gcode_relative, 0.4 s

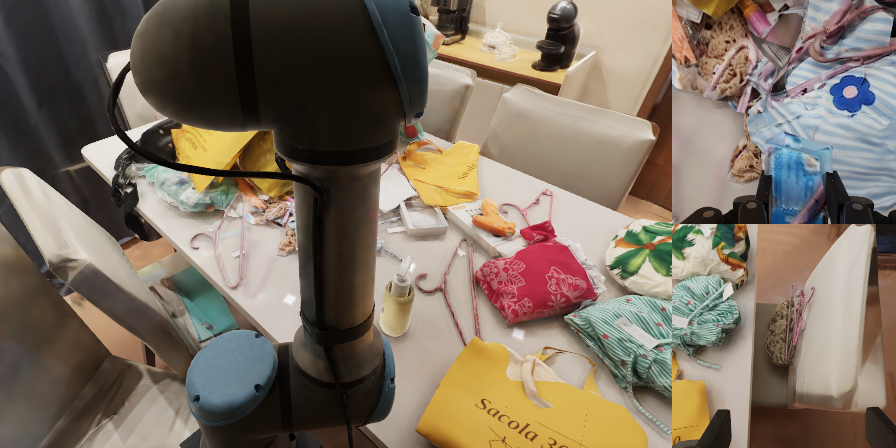R 369 -352 419, 47 2 -88, 1 -100 -2, 88. L 410 608 142, 0 0 -100, 80 -60 0, 37. Camera -119 -4 707, 55 54 -64, 70 -71 1

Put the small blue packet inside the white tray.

T2 G91 G1 X16.8 Y-7.5 Z-2.1 A0.0 B0.0 C0.0 S0.0
